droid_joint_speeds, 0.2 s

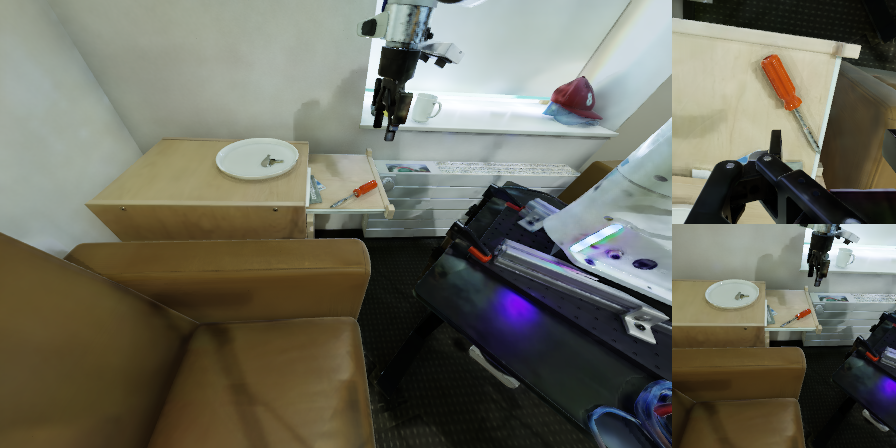R joints 10 4 4 -144 2 147 -48, 449 123 211, -2 3 -100, -86 51 3, 77. Camera 153 573 424, 48 -50 -72, -68 -73 6

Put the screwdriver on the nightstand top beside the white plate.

[-0.02, 0.32, -0.02, 0.08, -0.09, 0.22, -0.42, 0.13]
